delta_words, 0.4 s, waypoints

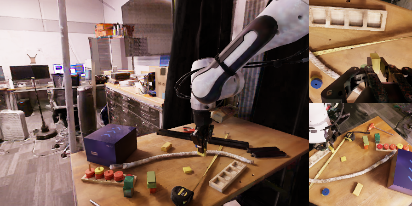R 182 351 619, 3 100 -1, -71 1 -70, 16. Camera 469, -1 25 97, 100 2 0

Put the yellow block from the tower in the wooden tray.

R right 144 down 16 away 24 tipaway 1 cw 4 tipleft 2 close 15
